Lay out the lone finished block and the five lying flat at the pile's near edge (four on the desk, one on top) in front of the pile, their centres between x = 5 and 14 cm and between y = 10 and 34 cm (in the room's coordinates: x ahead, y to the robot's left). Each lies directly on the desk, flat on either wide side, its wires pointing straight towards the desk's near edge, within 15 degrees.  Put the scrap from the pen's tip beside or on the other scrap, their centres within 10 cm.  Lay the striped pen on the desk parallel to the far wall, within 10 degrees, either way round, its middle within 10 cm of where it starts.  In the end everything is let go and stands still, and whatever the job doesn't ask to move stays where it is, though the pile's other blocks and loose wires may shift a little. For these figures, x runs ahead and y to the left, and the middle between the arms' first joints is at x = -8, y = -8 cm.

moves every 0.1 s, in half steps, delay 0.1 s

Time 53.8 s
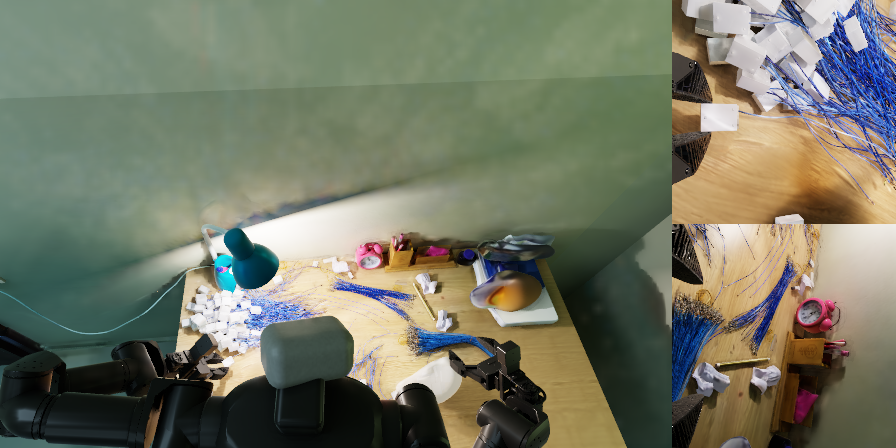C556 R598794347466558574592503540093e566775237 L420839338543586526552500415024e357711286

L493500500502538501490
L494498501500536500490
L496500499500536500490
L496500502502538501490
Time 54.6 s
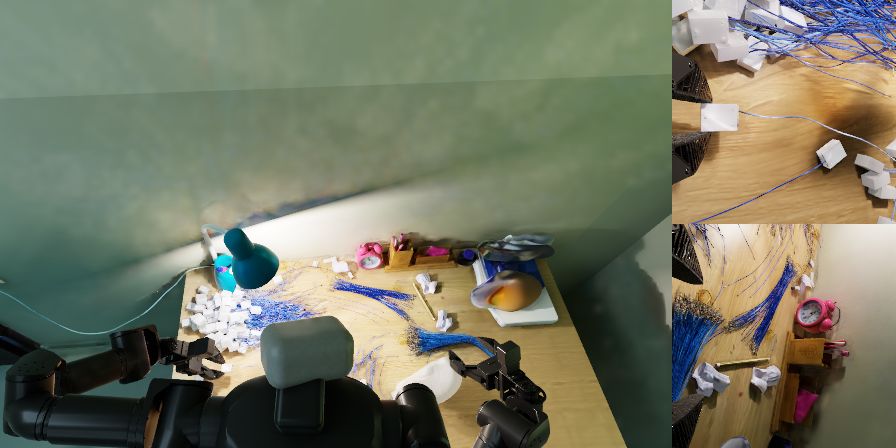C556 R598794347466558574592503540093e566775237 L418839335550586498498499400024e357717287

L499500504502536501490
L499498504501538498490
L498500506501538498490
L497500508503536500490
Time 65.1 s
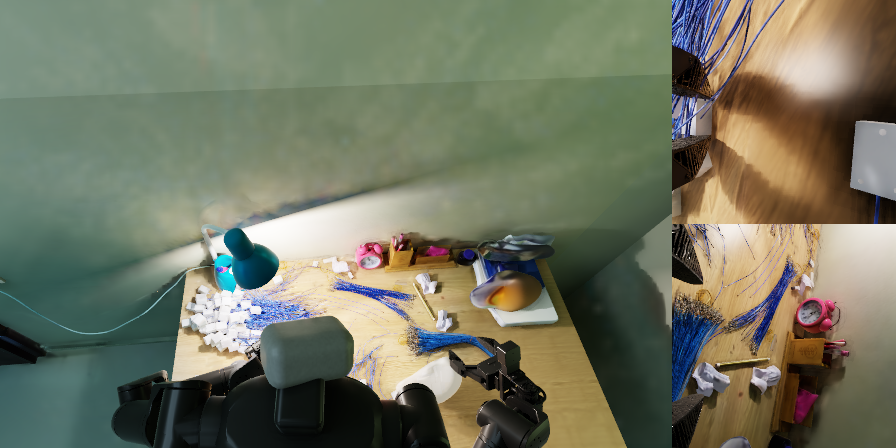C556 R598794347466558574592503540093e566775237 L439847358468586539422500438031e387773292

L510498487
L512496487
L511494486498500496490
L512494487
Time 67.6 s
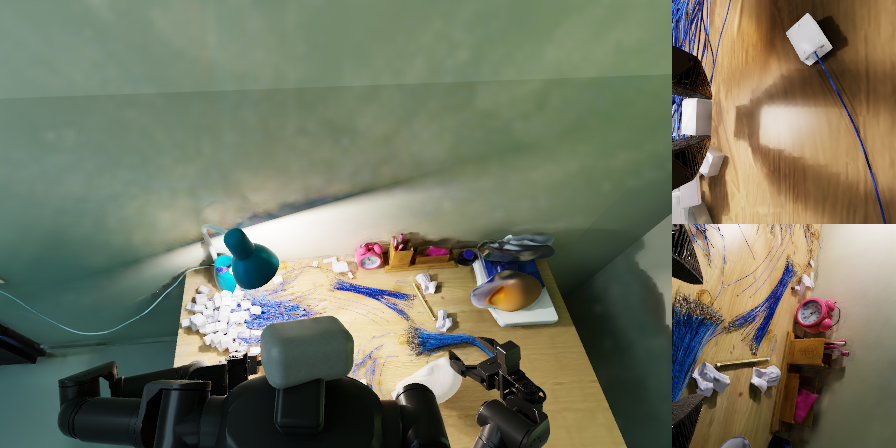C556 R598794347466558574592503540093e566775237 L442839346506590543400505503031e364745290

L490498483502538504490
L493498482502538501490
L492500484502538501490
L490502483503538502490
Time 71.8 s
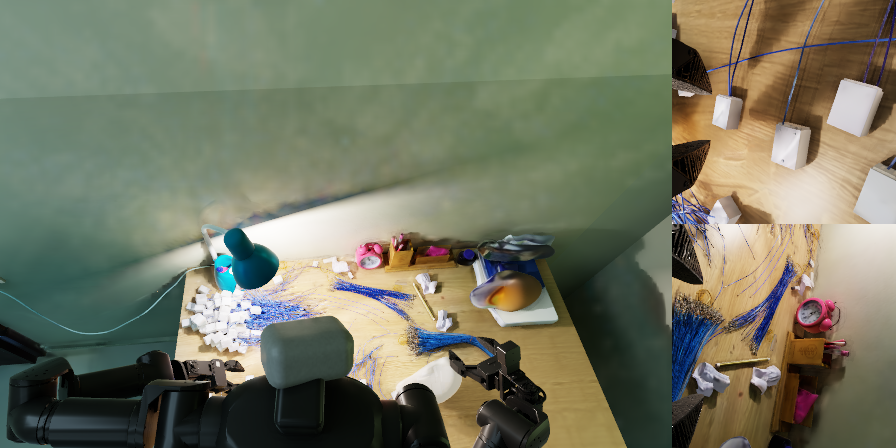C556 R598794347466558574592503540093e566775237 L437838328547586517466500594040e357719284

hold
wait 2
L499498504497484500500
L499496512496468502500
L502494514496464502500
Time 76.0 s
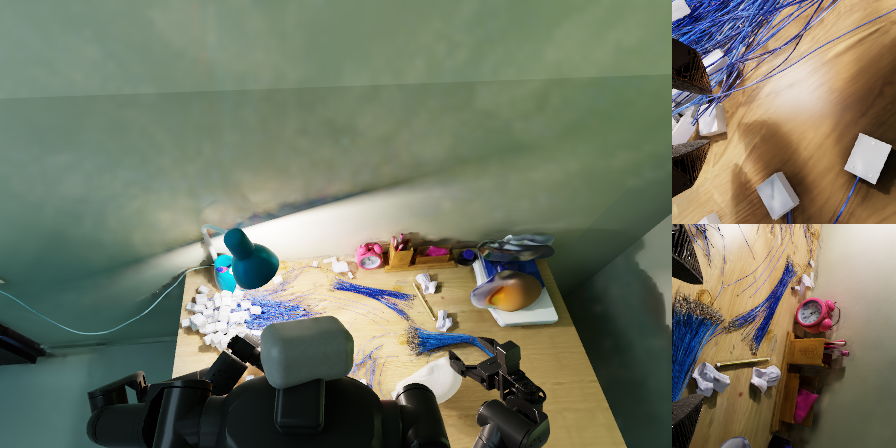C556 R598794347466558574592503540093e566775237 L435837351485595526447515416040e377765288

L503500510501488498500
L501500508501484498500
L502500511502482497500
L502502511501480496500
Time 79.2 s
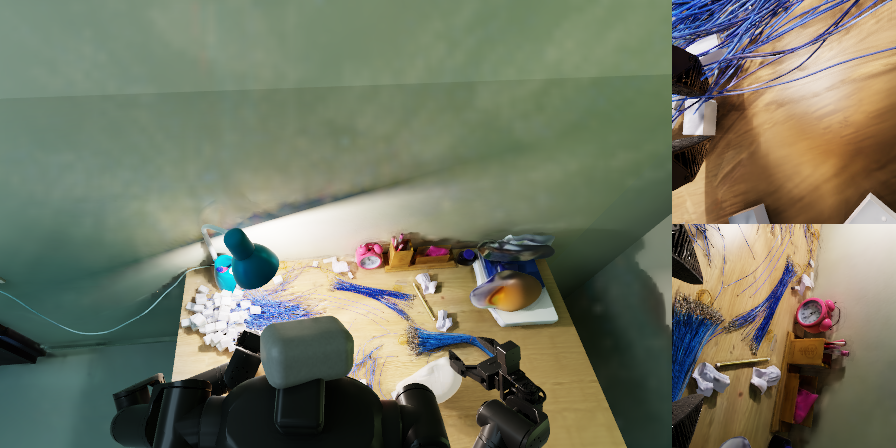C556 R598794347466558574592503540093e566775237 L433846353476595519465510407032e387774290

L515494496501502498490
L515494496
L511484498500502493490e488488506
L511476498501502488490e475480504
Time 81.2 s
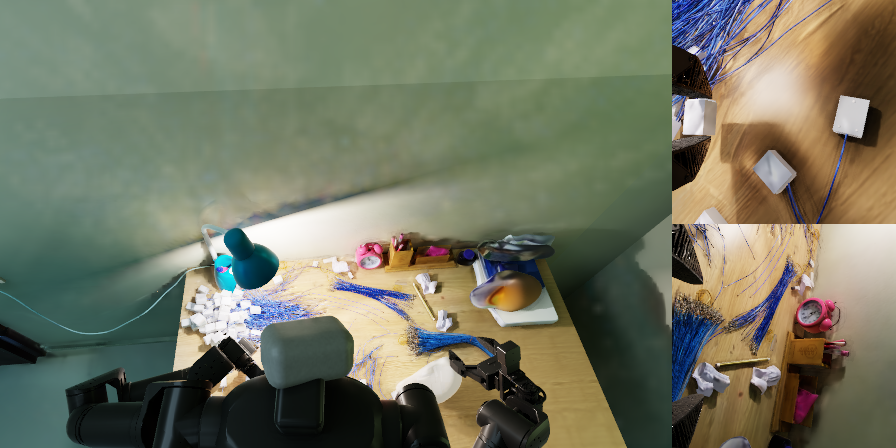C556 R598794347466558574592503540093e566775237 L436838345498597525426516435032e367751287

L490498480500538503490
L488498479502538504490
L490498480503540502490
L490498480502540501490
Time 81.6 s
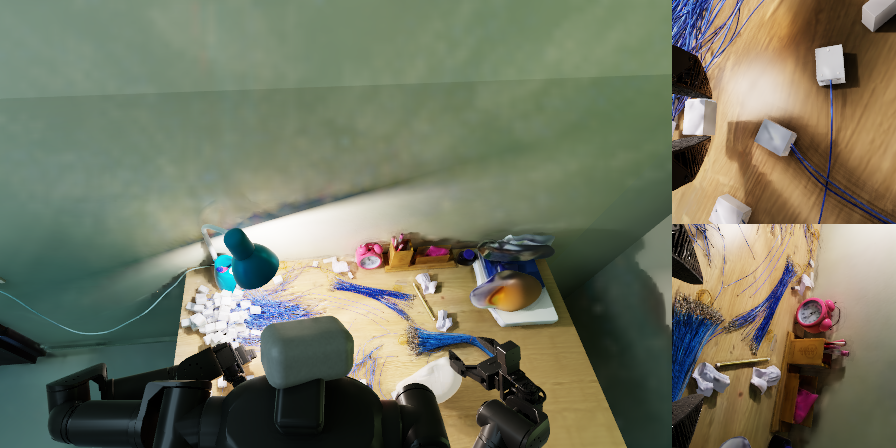C556 R598794347466558574592503540093e566775237 L435838341505596526410515459032e362741287

L489498482502538504490
L489500482502538504490
L490502480502538501490
L486502482503538502490
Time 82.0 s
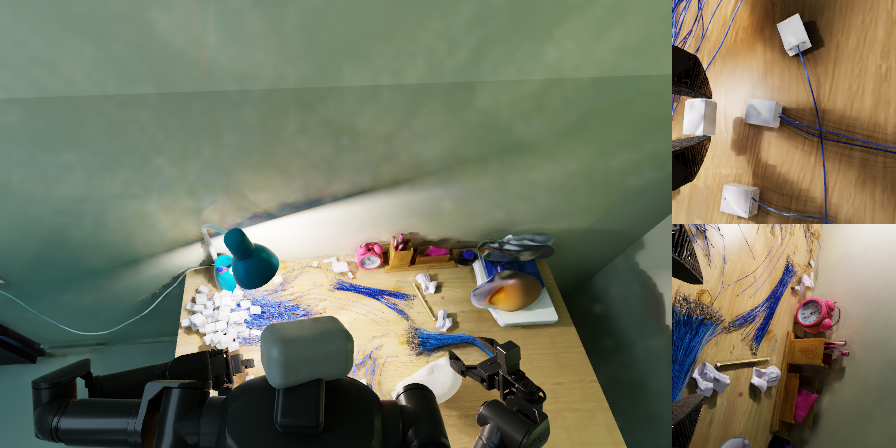C556 R598794347466558574592503540093e566775237 L434838337511596525402515486032e360732287

L486502482502538504490
L489502482500538503490
L489500484503538502490
L488500486503538502490
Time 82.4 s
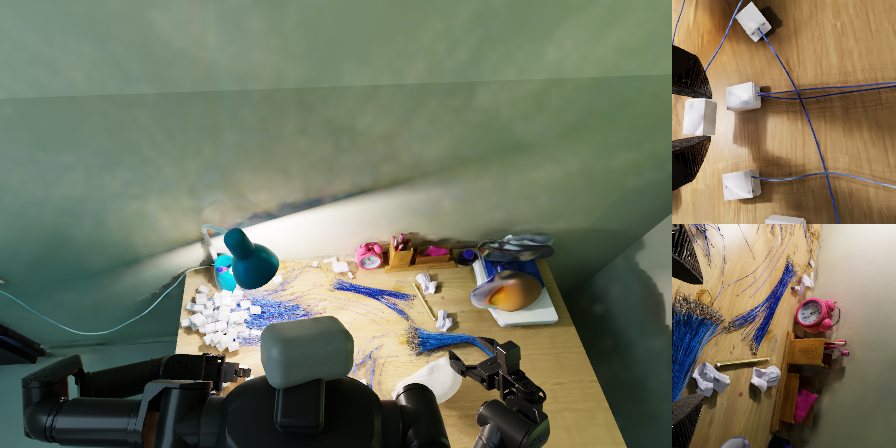C556 R598794347466558574592503540093e566775237 L432838332517596522402514514032e358727287

L490500483503538502490
L488500486504538501490
L490500483503538500490
L490500483502538501490
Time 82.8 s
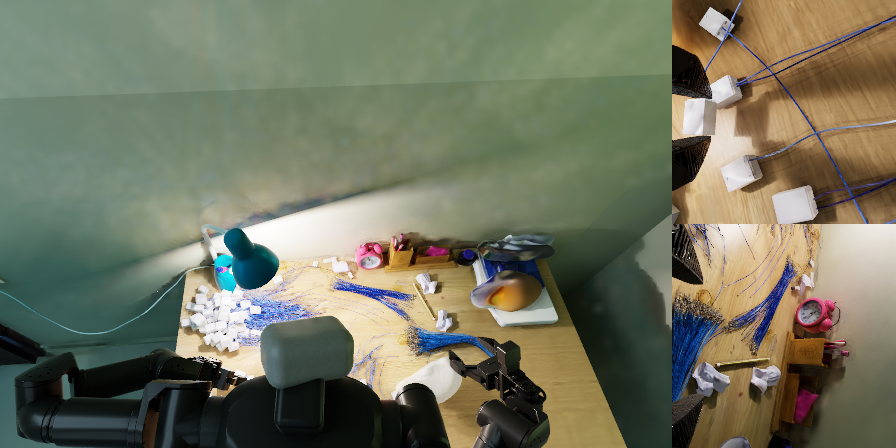C556 R598794347466558574592503540093e566775237 L431839328522596518410513541032e358723286

L492500484503538500490
L494500485504538501490
L492502481504538501490
L497500480503540500490
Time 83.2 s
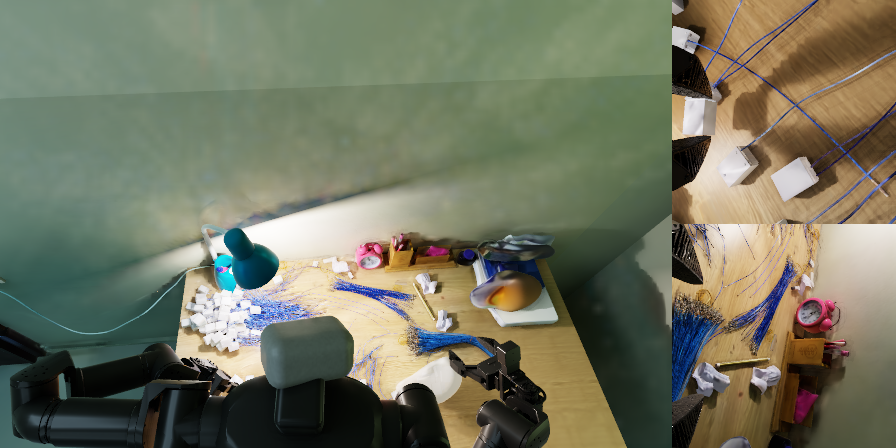C556 R598794347466558574592503540093e566775237 L429839324527595514425511565032e357721286

L492502477500538500490
L494502478501538498490
L493504480503538500490
L495504474500538500490
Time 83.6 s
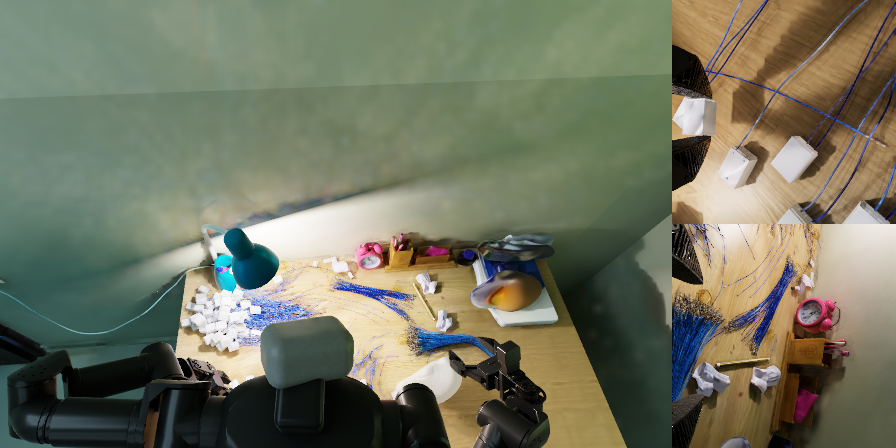C556 R598794347466558574592503540093e566775237 L428840320530595507447510584032e357719286

L496504472500538500490
L494504475501538498490
L497514480500524497490
L498524486498510499490
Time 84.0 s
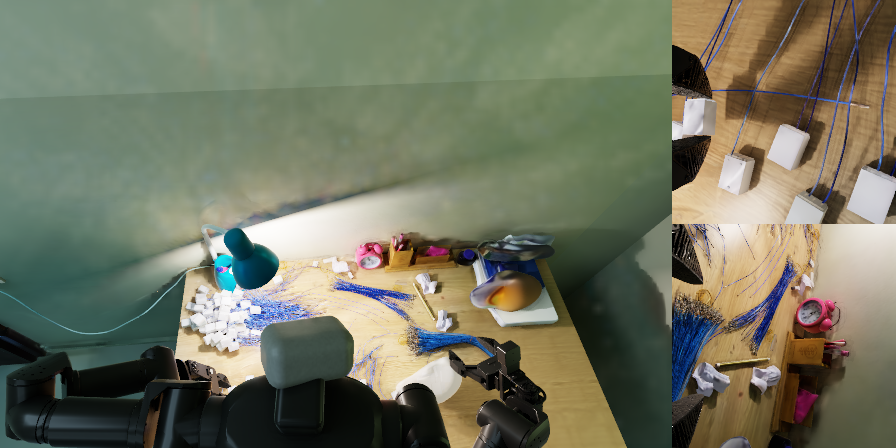C556 R598794347466558574592503540093e566775237 L427841316531595501469510594032e357718285

L500526493
L502524497
L501518498
L502514497
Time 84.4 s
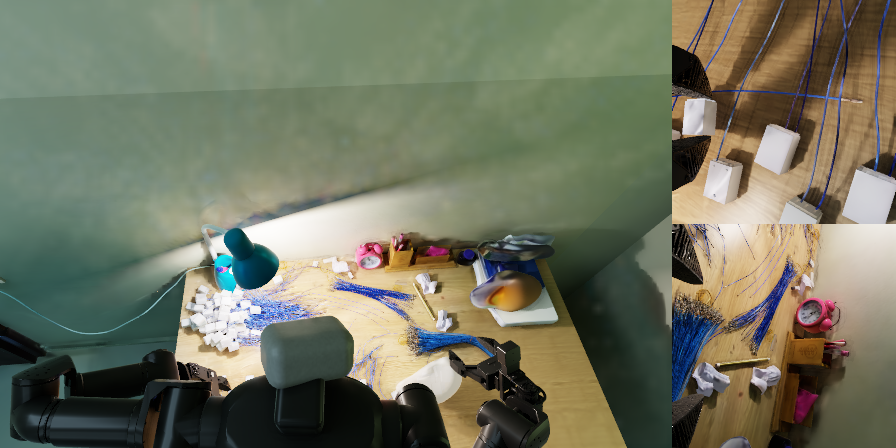C556 R598794347466558574592503540093e566775237 L426845316532595500470510595032e357721285

L501508498500500500514
L501504498500500500510
L500502500500500500508
hold
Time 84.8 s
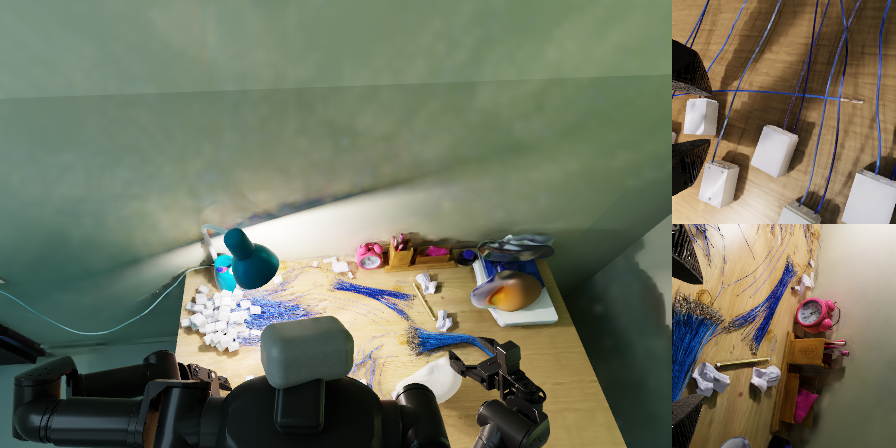C556 R598794347466558574592503540093e566775237 L427846315532595500470510595039e358722285

hold
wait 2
L500488500
L500476500
L500468503
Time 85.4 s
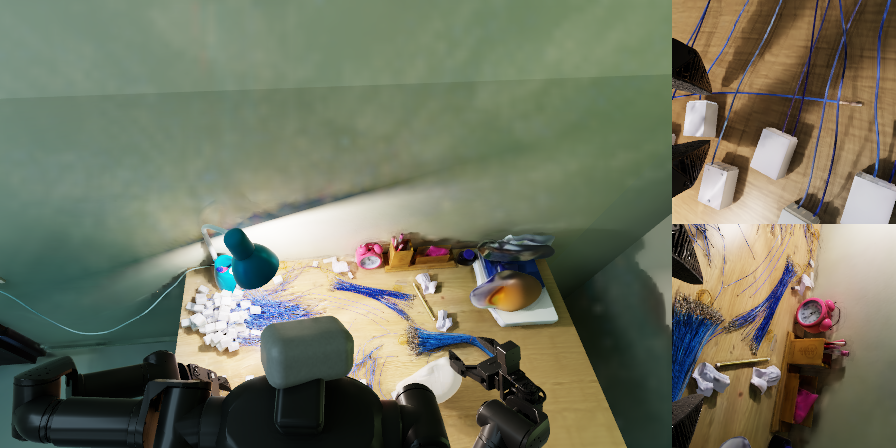C556 R598794347466558574592503540093e566775237 L427844315532595499470511595040e357721285

L501468506
L499468504
L499472504
L501472506e500466510
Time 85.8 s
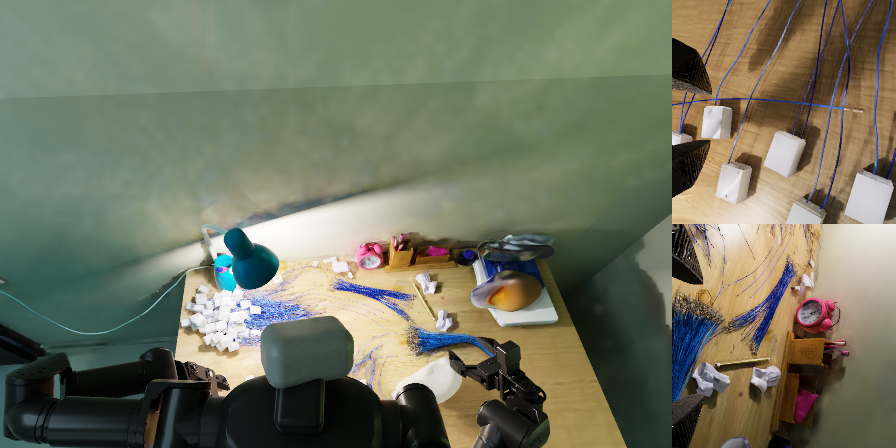C556 R598794347466558574592503540093e566775237 L426839315531595499470511595040e357715286

L504470505e502464511
L500468503
L500468503
L500468503
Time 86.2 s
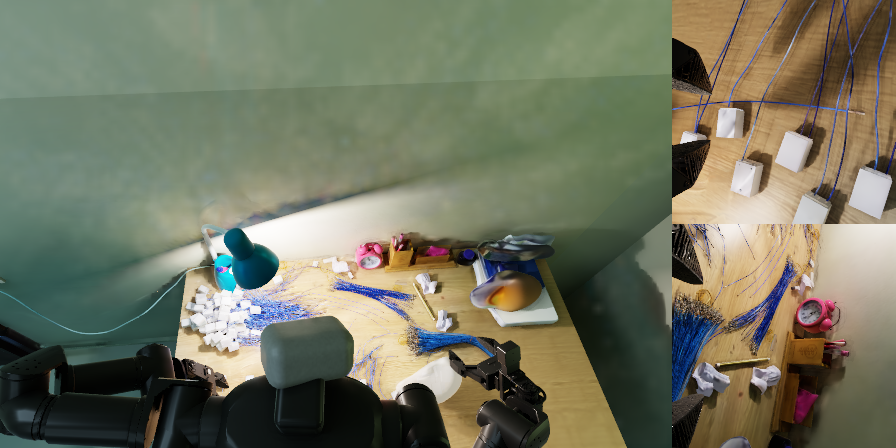C556 R598794347466558574592503540093e566775237 L426833315532595499470511595040e358709287

L502472504
L502472504
L501470506
L501466506
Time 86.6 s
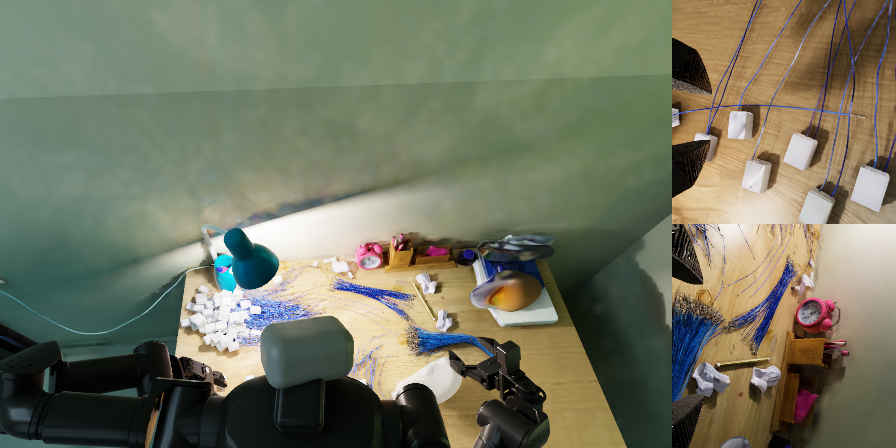C556 R598794347466558574592503540093e566775237 L426828315532595499470511595040e358703286

L502466504
L502466504
L500472503
L500486503
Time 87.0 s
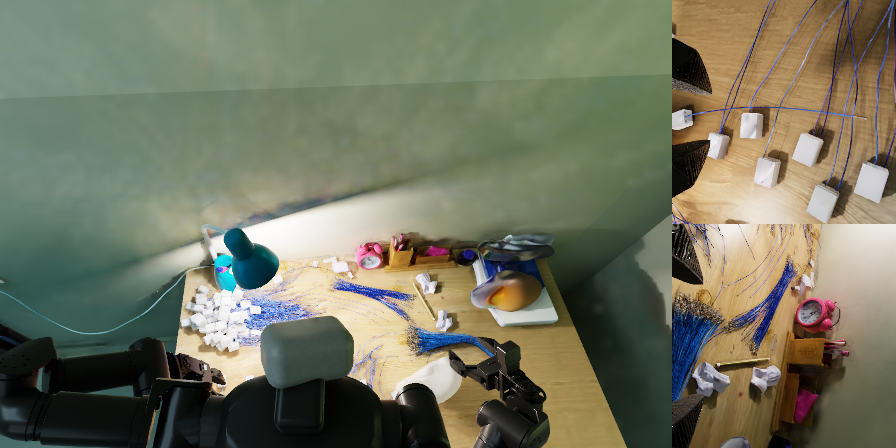C556 R598794347466558574592503540093e566775237 L426822315532595500470510595040e359697286

L502494501
L503498500
L503498500
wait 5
R497506510497498500460
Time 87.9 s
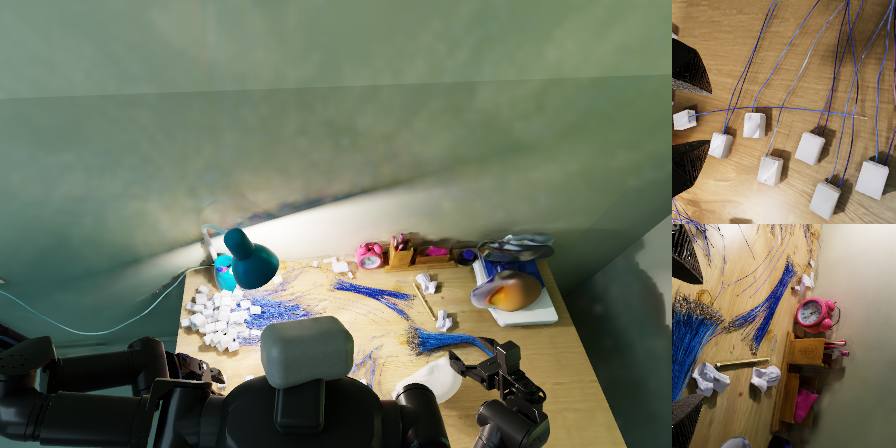C556 R598794347466558574592503540093e568775238 L426821315532595500470510595040e360696285

R496510522493496500460
R496512529492494501460
R496512529492494501460e550486513
R497512528492496501471e550484513
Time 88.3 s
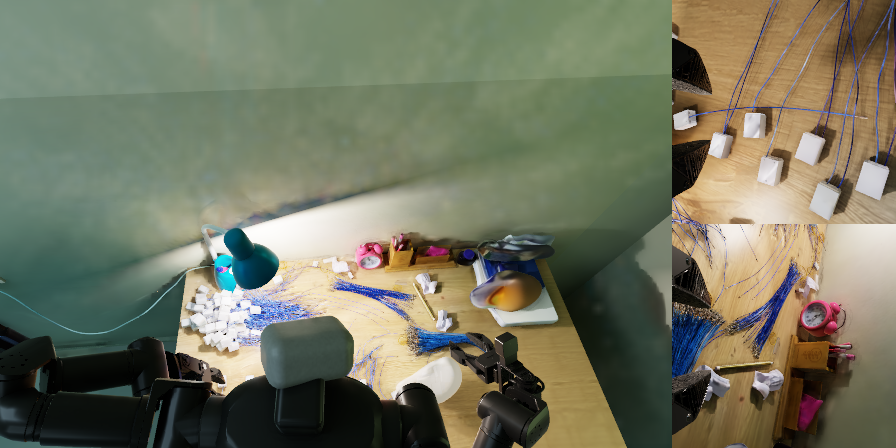C556 R598796352464561570591505542047e574774241 L427821315532595500470510595040e360696285

R495514524490494500480
R494514525492494501491
R497508520494496501500
R498510519494498501500
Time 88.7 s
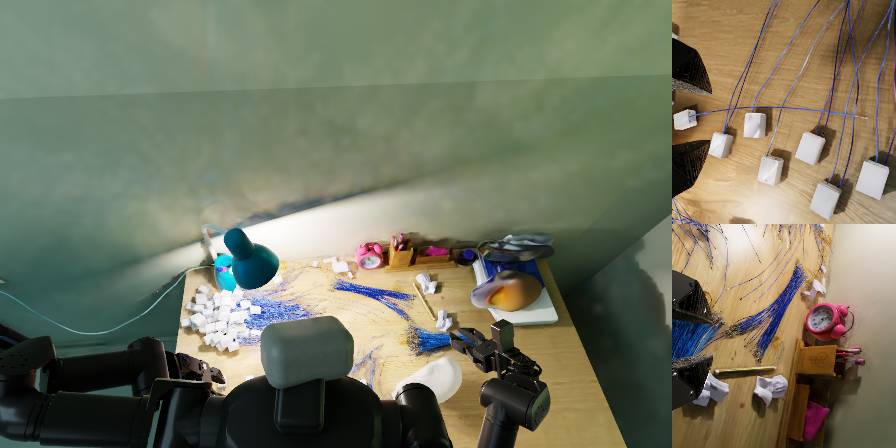C556 R597799356461565565589508545027e582772244 L427821315532595500470510595040e360696285

R498514523493498500500
R497516528493498500500
R497516528493496500500
R495516526493496500500
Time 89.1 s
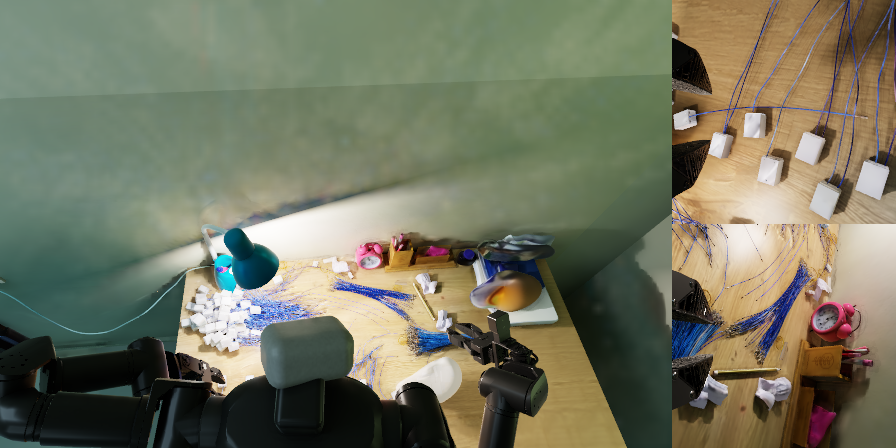C556 R596802360460568561588511546027e587772249 L427821315532595500470510595040e360696285

R497514528493496500500
R495514526493496500500
R498510519494498498500
R498512519494500498500
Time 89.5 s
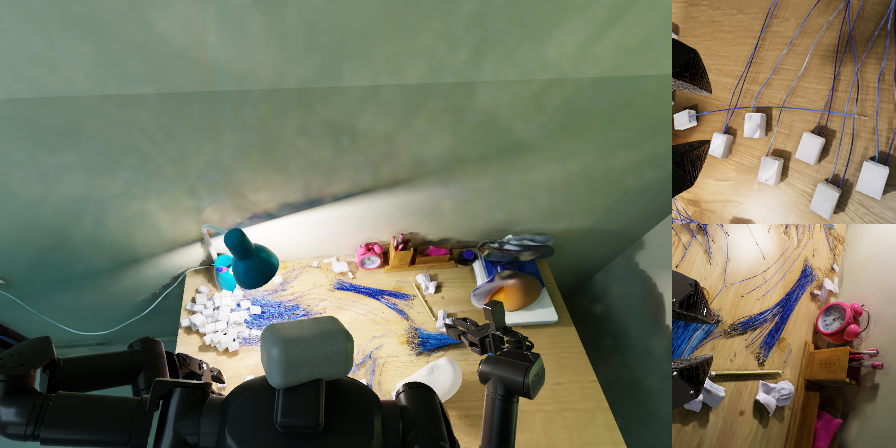C556 R595804365458571557587513548027e591771255 L427821315532595500470510595040e360696285

R499516522494500498500
R496518525493498500500
R496518525493498500500
R498516526494498498500
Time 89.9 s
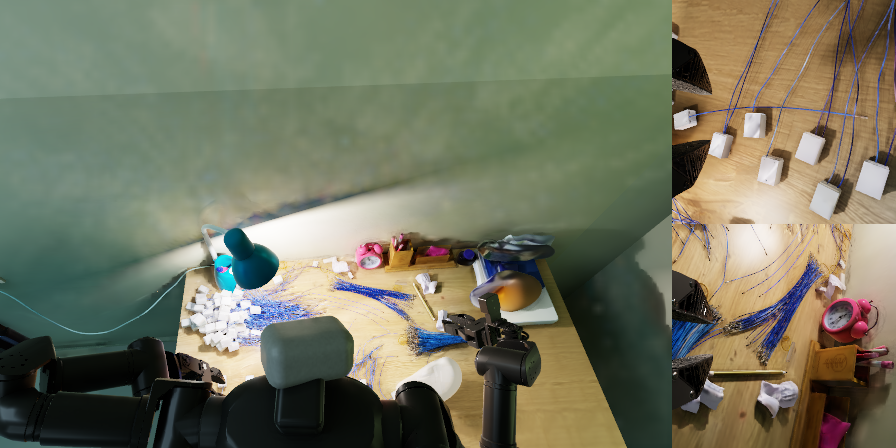C556 R594808369459574553587515547027e595770260 L427821315532595500470510595040e360696285

R496518525494498498500
R498518526494498498500
R498512519
R500512517496500499500
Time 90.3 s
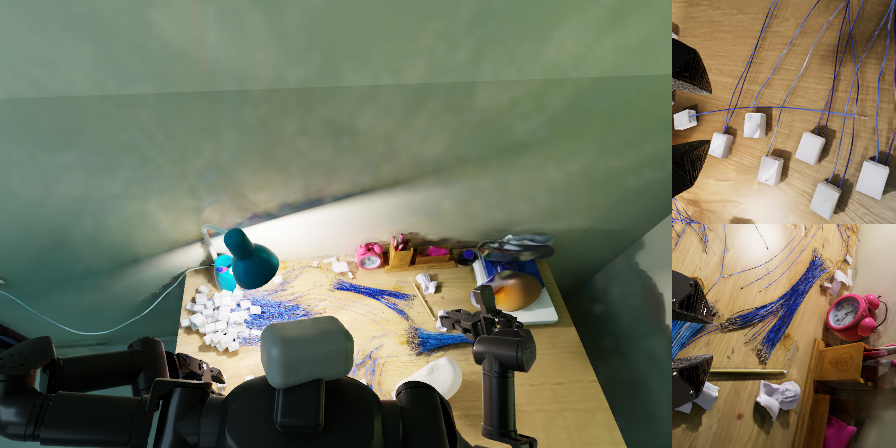C556 R594811374458576550586516548027e597769266 L427821315532595500470510595040e360696285

R498518519494500498500
R498518523492500497500
R496518525494500498500
R498518526494500498500
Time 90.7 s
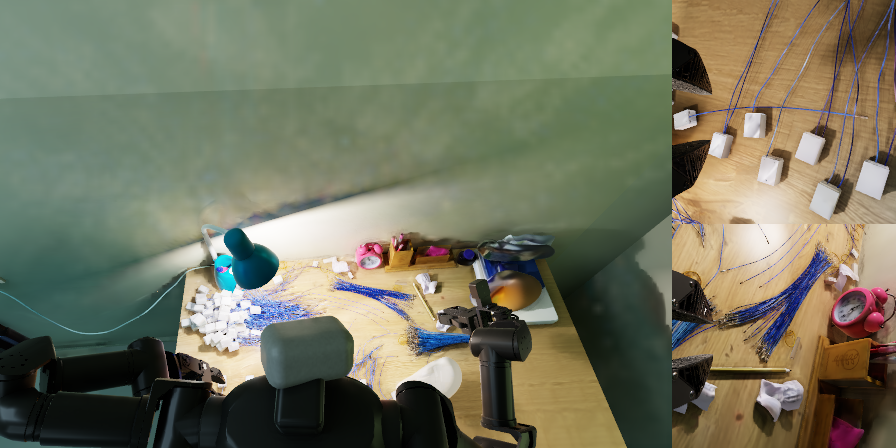C556 R593814377459579546586517547027e599768272 L427821315532595500470510595040e360696285

R499520524494500498500
R499518524494498498500
R500514517
R500514517495500496500
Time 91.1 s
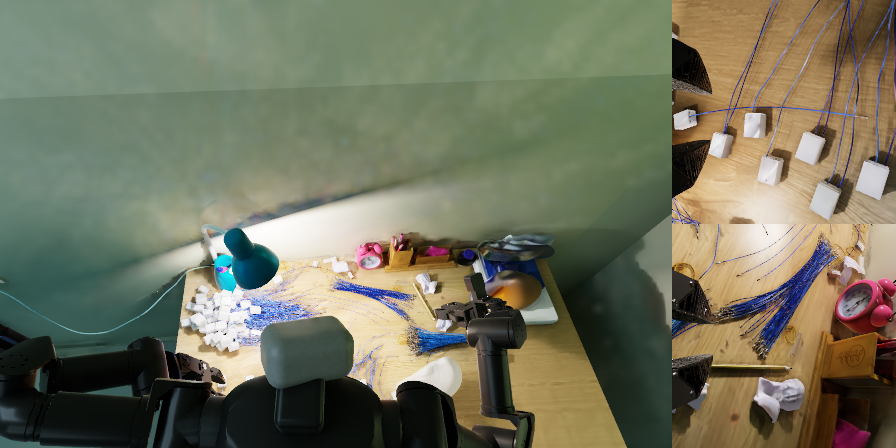C556 R592818381460581542586518547027e600768278 L427821315532595500470510595040e360696285

R498518519495500496500
R498518523495500496500
R499520522495502496500
R498520523495500496500
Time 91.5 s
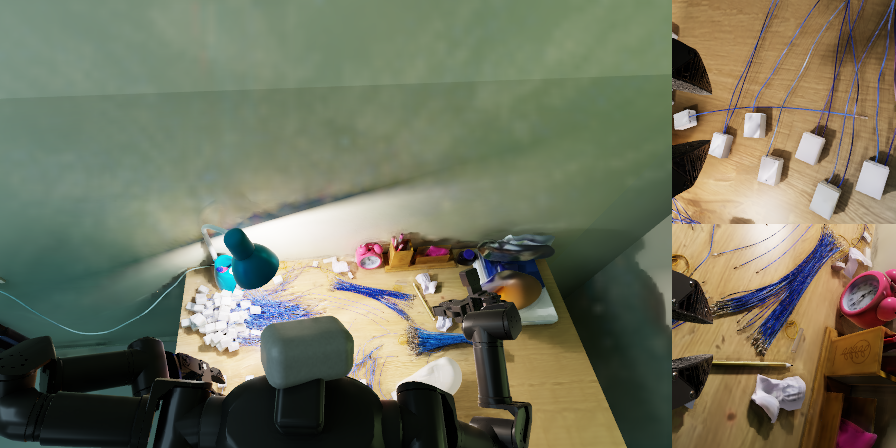C556 R592822385462583540587518546027e600767283 L427821315532595500470510595040e360696285

R498520523495500496500
R499518522495500496500
R500514517
R500514513497502498500
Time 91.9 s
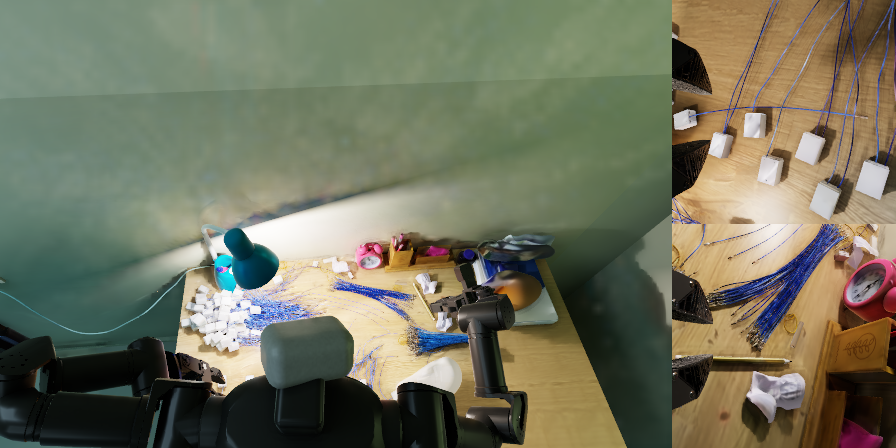C556 R591826389463585537587518546027e599767288 L427821315532595500470510595040e360696285

R500514513497502498500
R496514515497500498500
R499512514
R498510513497500498500
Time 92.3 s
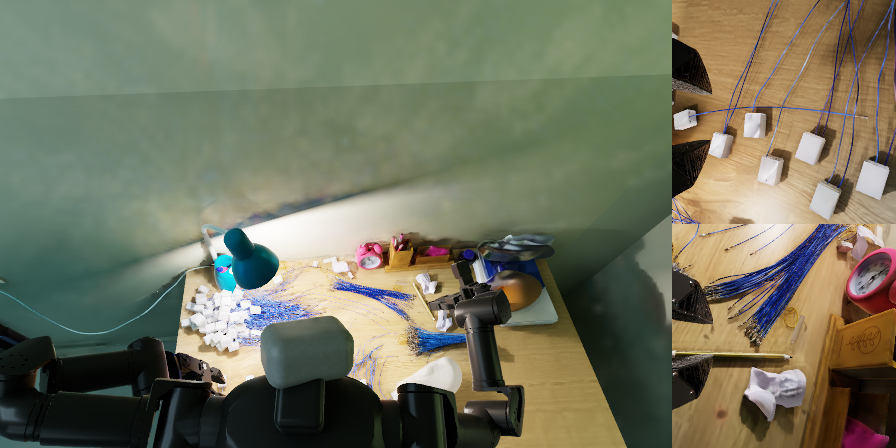C556 R591828391464586535587517545027e598767292 L427821315532595500470510595040e360696285

R500510510
R499510512
R500510510498502499500
R498508509
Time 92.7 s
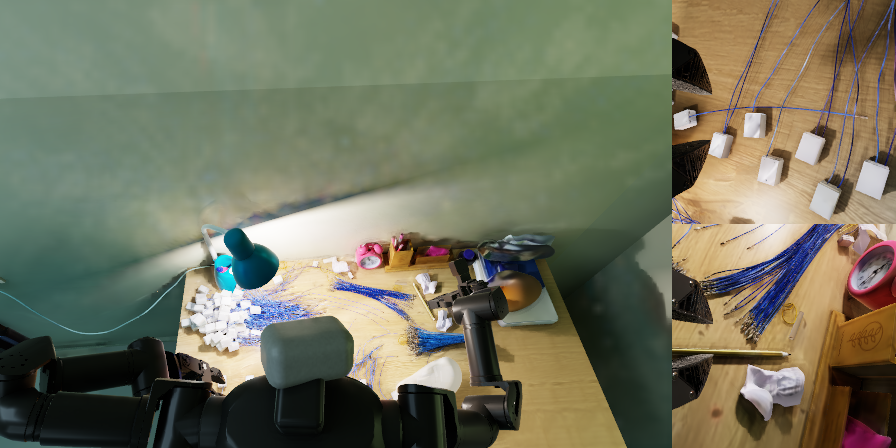C556 R591830393465587534588517544027e598767294 L427821315532595500470510595040e360696285

R500506507498500499500
R501506506
R500506507500500497500
R500506507
